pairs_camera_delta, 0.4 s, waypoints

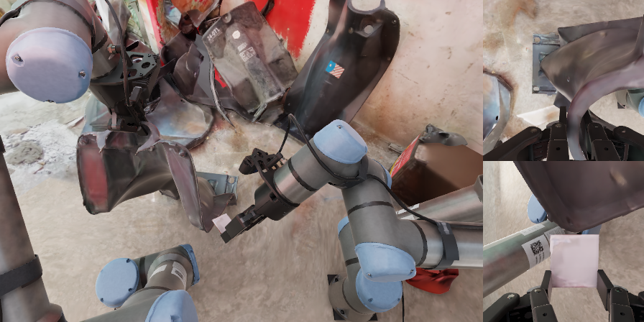R -17 157 582, -60 62 50, 56 -12 82, 49. L -220 -74 592, 12 51 85, -11 86 -50, 16. Camera 980, 3 -57 -82

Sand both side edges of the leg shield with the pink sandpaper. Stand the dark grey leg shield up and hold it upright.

R: position x=-15 y=+0 z=-1 rotation rx=-14.7 ry=+3.0 rz=+11.1 grip=-11 | L: position x=+0 y=-1 z=+0 rotation rx=-0.4 ry=+0.1 rz=+0.0 grip=-16
